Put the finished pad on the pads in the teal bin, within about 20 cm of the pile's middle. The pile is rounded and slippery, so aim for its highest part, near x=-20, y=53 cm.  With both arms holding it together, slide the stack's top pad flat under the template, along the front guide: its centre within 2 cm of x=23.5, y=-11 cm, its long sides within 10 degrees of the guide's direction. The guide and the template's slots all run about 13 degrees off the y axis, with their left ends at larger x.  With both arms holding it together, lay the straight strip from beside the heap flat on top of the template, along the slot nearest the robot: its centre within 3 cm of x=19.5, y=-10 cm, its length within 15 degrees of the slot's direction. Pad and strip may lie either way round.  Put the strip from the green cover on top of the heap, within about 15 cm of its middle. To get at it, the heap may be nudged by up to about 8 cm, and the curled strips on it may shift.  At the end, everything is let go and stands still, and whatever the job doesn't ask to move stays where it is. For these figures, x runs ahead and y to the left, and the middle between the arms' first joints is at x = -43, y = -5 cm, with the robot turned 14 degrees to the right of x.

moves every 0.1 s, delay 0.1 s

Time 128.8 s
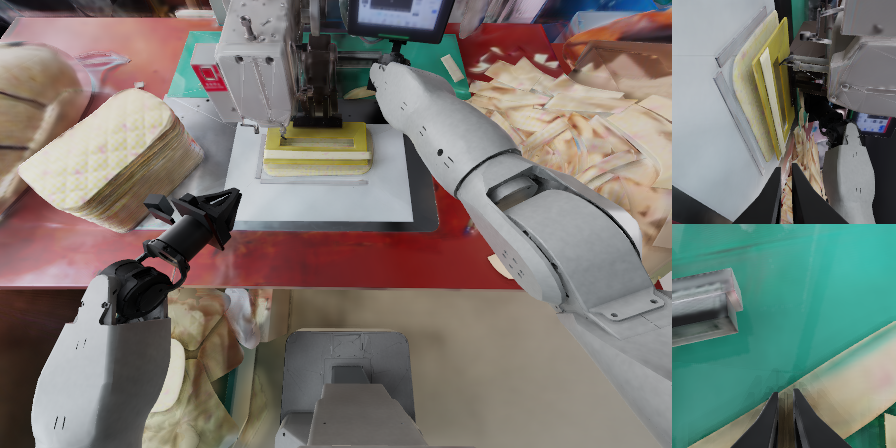C570 R539627408515564575597504477009e557568265 L454604305543531585509405530006e431597151

R498486508503500500500
R499488507
R498490505
R499493504
R500497502
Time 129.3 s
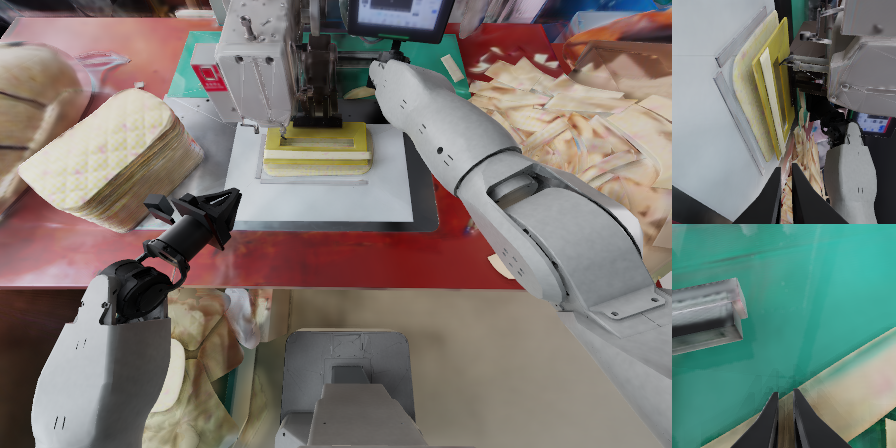C570 R539625409515563576597504477009e557568265 L454604305543531585509405530006e431597151

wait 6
R500499500
hold
R497500501500498500508
R494500502500497500508
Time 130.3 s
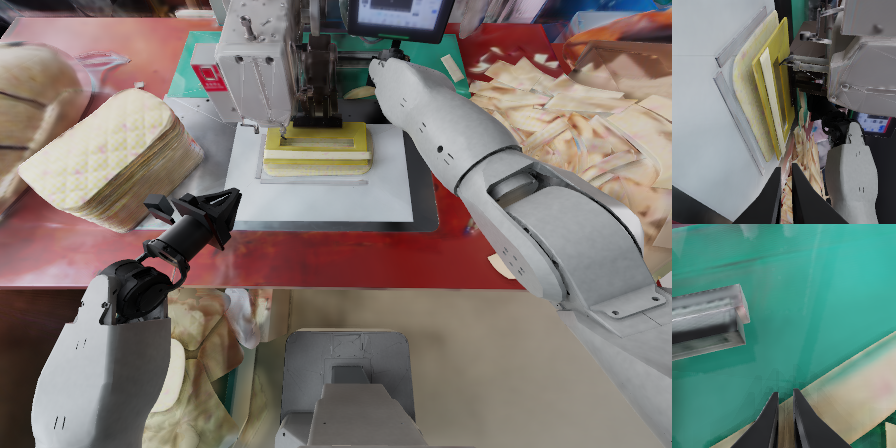C570 R538625409515563576597505477012e557568265 L454604305543531585509405530006e431597151

R491499504501495500500
R489500504501495500500
R491500503501496500500
R492500503500497499500
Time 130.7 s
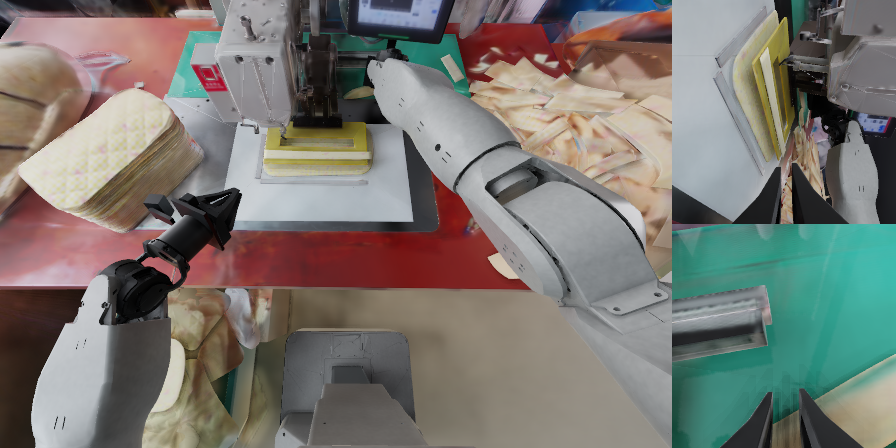C570 R535625411510562578599505484016e556566266 L454604305543531585509405530006e431597151

R493499503500497499500
R493499503500496500500e501494505
R493499503501497500500
R497499503501498500500
